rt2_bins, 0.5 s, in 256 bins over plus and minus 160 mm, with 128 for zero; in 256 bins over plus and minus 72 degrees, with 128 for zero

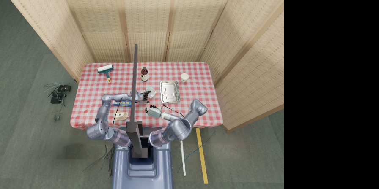R 291 -91 98, 52 13 -84, -2 99 15, 82, tips -22 81 132, -30 149 141, -36 76 94, -43 81 71, -59 82 62. L 453 -71 88, 68 -73 -9, 20 31 -93, 47, tips 7 90 121, 24 129 140, 28 70 89, 39 77 69, 54 78 61. Camera -191 -40 1309, 45 3 -89, 2 -100 -2

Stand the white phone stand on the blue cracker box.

0 128 128 128 128 128 128 35 128 128 128 128 128 128 128 128 128 128 128 128 128 128 128 130 126 129 128 128 128 255 125 135 114 128 111 123 128 128 128 128 128 128 128 128 128
